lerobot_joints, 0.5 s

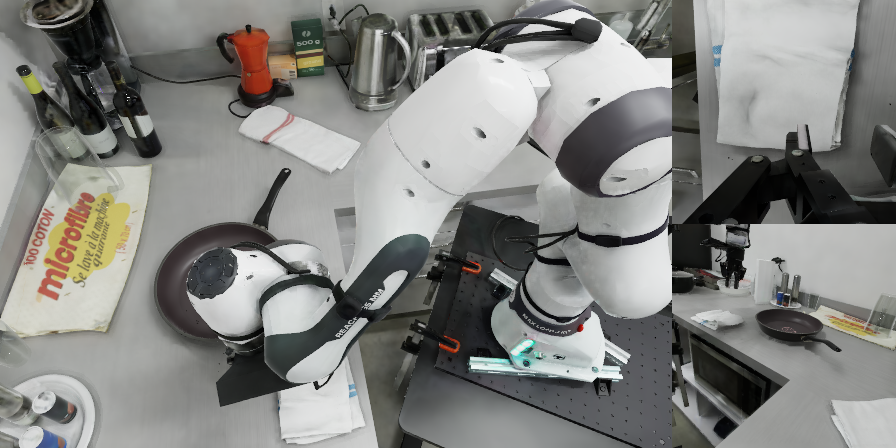R joints 33 16 1 -128 -1 136 91, 424 287 162, -11 -7 -99, 83 55 -13, 44. Camera 220 507 976, 22 -55 -81, -93 -38 0
{"j1.pos": 32.9, "j2.pos": 15.7, "j3.pos": 0.9, "j4.pos": -128.0, "j5.pos": -0.6, "j6.pos": 135.9, "j7.pos": 90.5, "grip.pos": 49}

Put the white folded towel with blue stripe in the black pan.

{"j1.pos": 33.8, "j2.pos": 15.0, "j3.pos": 1.4, "j4.pos": -128.3, "j5.pos": -0.3, "j6.pos": 134.5, "j7.pos": 91.5, "grip.pos": 49}
